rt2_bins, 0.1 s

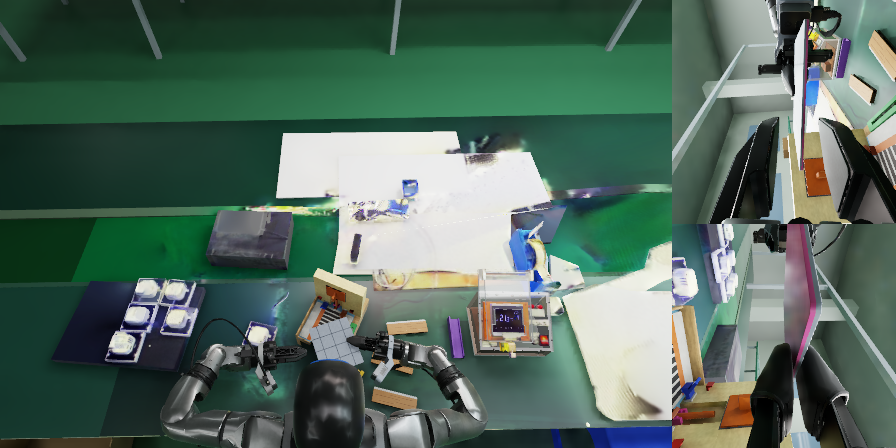R 223 -38 202, 18 98 7, -4 -6 100, 3. L 190 81 215, 9 -99 -8, 3 9 -100, 25. Camera -97 -6 1178, 57 0 -82, -1 -100 -1

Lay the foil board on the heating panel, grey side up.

0 128 128 128 128 128 128 255 128 128 128 128 128 128 172
